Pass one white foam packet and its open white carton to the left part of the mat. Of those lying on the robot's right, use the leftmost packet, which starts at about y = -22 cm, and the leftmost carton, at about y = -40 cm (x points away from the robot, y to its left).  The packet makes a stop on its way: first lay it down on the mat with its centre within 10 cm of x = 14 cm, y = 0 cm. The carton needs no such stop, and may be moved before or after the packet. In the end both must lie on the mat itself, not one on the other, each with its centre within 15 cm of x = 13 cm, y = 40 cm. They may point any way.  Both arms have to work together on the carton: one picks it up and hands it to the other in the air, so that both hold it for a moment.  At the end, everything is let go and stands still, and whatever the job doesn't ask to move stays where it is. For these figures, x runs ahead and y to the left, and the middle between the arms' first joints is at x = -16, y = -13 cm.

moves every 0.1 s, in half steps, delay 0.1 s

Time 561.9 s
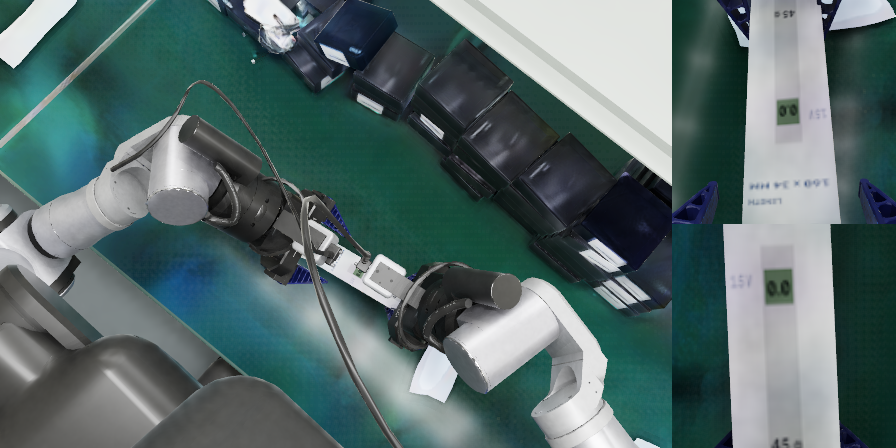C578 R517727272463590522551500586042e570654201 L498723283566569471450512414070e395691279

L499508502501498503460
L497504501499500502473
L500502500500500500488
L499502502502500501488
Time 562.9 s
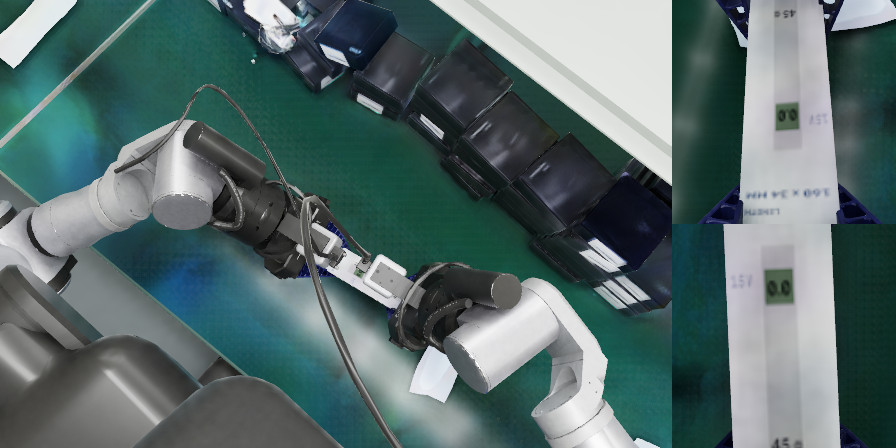C578 R517727272463590522551500586042e570654201 L498724283566569471450512414041e394690279

R497500501500500500528
R498500499500498500519
hold
hold
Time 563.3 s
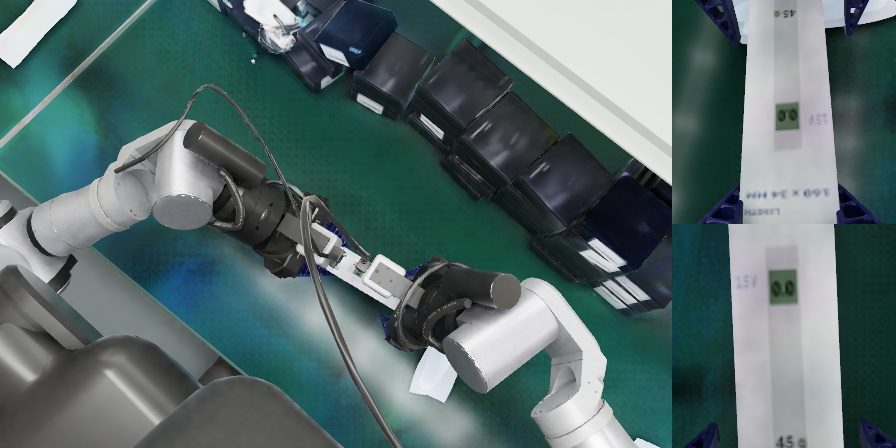C578 R517727272463590522551500586068e571654200 L498724283566570472450512414041e394690279

hold
hold
R522498487500508500533 L462500524498494499490
R544494473498516499533 L426500548498486499490
R546500472498530499520 L402504572502468501490
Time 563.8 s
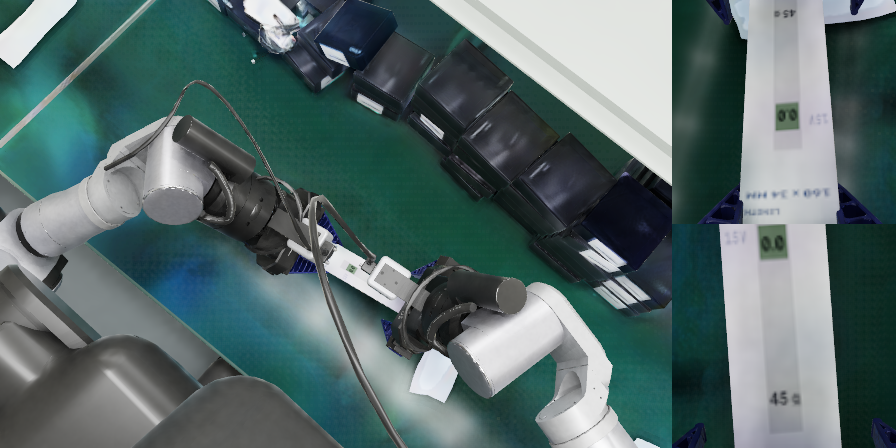C578 R520727270464590523555500584088e571654198 L493724286567569472452512413041e390688277

R532506478497540501500 L398504578501456498490
R525514478497544501500 L393508580501452498490e417448421
R524516480498544499500 L393510582500450500490e433448426
R521520478497542501500 L393510582500452500490
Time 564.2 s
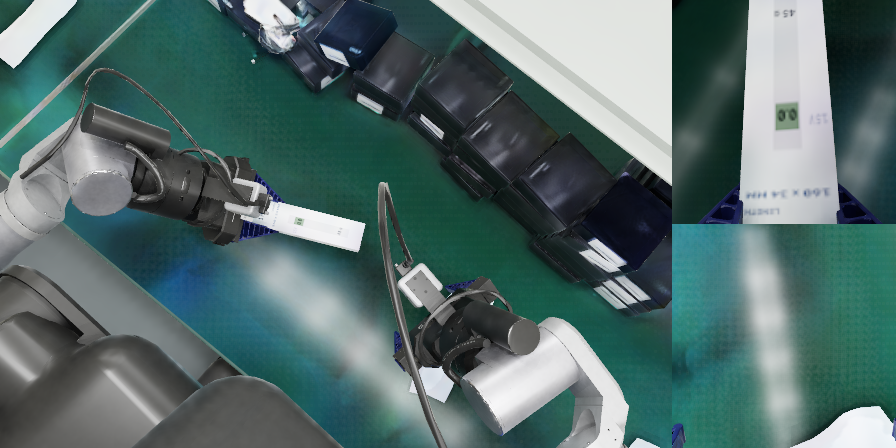C578 R528728266473591531577501563100e574653189 L473725302573568494481512403041e374680263

R521524478496542500500 L395512584500452500490
R520528479496544500500 L394512585500452500490
R515530479496544500500e490534478 L394510585501452498490
R514534478496544500500e486540480 L393512587501450498490e490482463
